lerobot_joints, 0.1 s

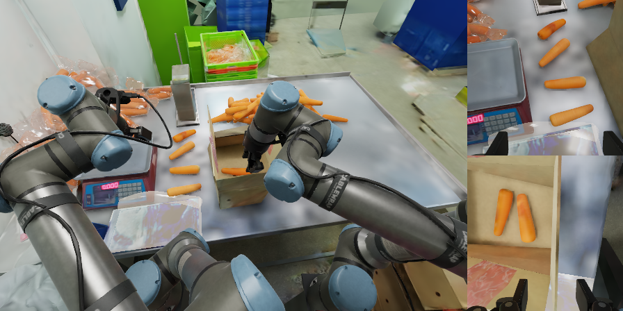R joints -30 -73 -106 -77 88 136, 338 -5 359, 14 18 -97, -96 -21 -18, 49. L joints -45 -53 -110 -86 72 41, 370 365 429, 48 1 -88, 0 -100 -1, 88. Camera -112 24 935, 64 3 -77, 3 -100 -1
{"right_j1.pos": -30.3, "right_j2.pos": -72.7, "right_j3.pos": -105.6, "right_j4.pos": -77.1, "right_j5.pos": 88.2, "right_j6.pos": 136.0, "right_grip.pos": 56, "left_j1.pos": -45.1, "left_j2.pos": -53.2, "left_j3.pos": -110.0, "left_j4.pos": -85.7, "left_j5.pos": 72.2, "left_j6.pos": 41.3, "left_grip.pos": 100}

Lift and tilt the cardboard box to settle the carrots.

{"right_j1.pos": -30.5, "right_j2.pos": -72.8, "right_j3.pos": -107.3, "right_j4.pos": -75.4, "right_j5.pos": 88.2, "right_j6.pos": 135.8, "right_grip.pos": 55, "left_j1.pos": -45.1, "left_j2.pos": -53.2, "left_j3.pos": -110.0, "left_j4.pos": -85.7, "left_j5.pos": 72.2, "left_j6.pos": 41.3, "left_grip.pos": 100}
